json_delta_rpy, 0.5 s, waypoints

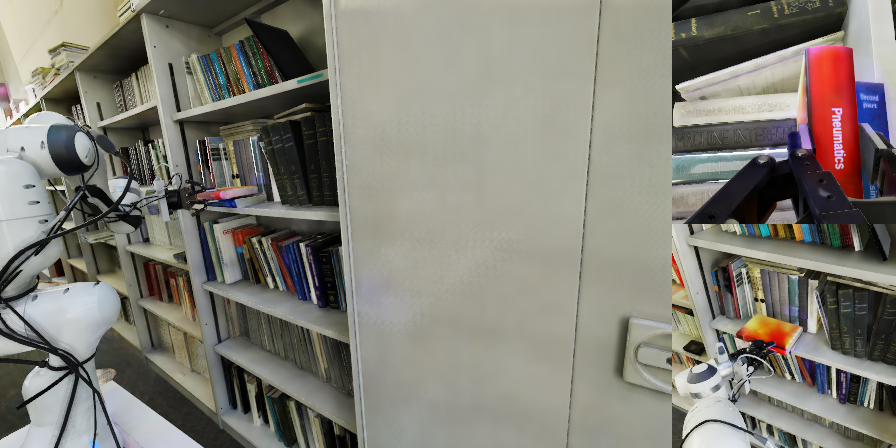R 577 241 493, 78 -62 1, 0 -1 -100, 34. Camera -131 -813 611, 79 58 -21, 58 -81 -8

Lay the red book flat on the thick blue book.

{"arm": {"position": {"x": 12.1, "y": 9.2, "z": -6.4}, "rotation": {"roll": 0.6, "pitch": -0.2, "yaw": 0.8}, "grip": 0.00}}
